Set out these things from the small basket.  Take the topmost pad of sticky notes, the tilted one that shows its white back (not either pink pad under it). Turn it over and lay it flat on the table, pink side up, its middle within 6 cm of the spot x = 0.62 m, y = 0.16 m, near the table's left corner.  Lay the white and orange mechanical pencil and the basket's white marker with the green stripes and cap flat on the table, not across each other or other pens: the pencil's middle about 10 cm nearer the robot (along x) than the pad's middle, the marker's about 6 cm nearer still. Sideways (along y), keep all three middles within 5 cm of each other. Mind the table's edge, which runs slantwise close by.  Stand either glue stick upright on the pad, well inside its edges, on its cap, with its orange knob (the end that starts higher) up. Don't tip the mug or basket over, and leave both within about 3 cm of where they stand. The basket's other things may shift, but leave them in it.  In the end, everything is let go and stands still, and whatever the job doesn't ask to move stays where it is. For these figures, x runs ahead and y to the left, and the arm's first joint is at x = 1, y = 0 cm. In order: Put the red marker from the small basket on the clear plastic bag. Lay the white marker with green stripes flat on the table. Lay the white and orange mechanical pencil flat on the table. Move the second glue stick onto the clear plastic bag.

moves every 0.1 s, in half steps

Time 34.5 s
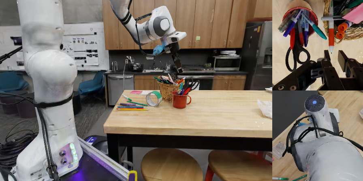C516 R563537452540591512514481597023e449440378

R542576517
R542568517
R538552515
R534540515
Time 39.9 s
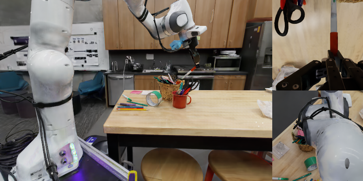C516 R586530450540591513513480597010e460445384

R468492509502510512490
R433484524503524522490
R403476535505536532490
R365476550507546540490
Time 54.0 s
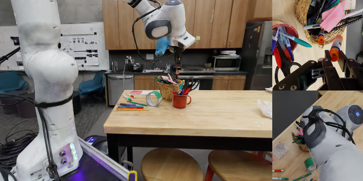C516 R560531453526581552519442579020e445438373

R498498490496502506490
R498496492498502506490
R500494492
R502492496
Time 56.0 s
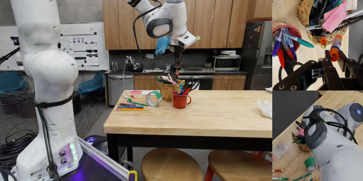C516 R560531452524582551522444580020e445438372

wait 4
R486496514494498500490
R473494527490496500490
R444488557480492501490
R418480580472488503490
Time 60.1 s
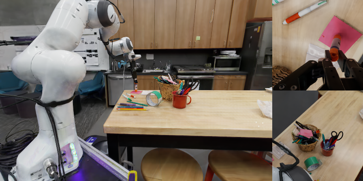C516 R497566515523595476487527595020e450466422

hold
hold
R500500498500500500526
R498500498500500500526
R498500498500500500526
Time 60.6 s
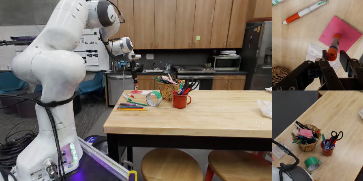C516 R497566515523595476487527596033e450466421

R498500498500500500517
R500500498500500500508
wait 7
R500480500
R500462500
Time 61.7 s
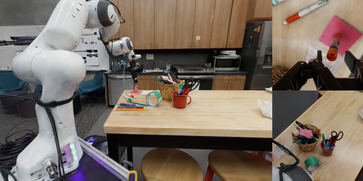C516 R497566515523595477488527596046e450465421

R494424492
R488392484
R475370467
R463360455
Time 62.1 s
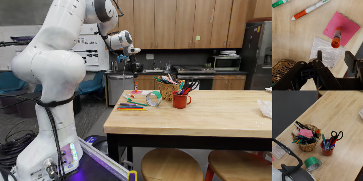C516 R497552514524595478489525596046e448461417

R461384455
R463412457496498504500
R471454465496498506500
R479484475496496506500
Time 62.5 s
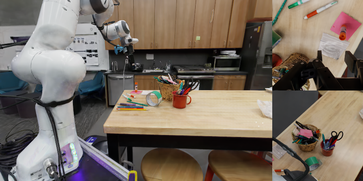C516 R494538510525594478490525596046e445454411

R482500484494496506500
R484504488496498506500
R486500492496498506500
R486498494496498506500
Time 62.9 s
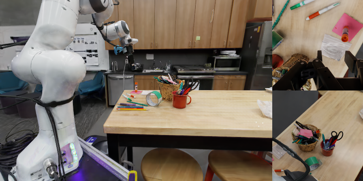C516 R493539509525594477489526596046e445454410

R488496496498498506500
R490496496
R496494498
R500496498
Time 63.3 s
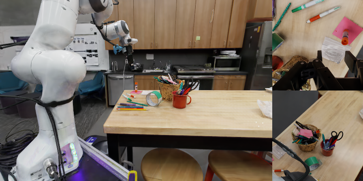C516 R492539508523595477488526596046e445453410

hold
hold
hold
hold
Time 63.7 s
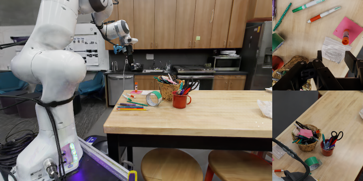C516 R492539508522595477488526596046e445453410

hold
hold
hold
hold
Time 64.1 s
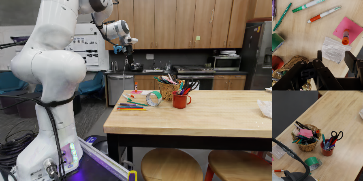C516 R492539508522595477488526596046e445453410

hold
hold
hold
hold
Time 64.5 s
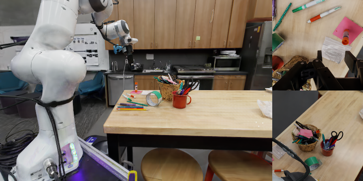C516 R492539508522595477488526596046e445453410

hold
hold
hold
hold
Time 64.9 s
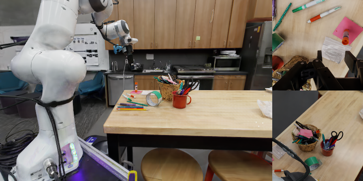C516 R492539508522595477488526596046e445453410

done
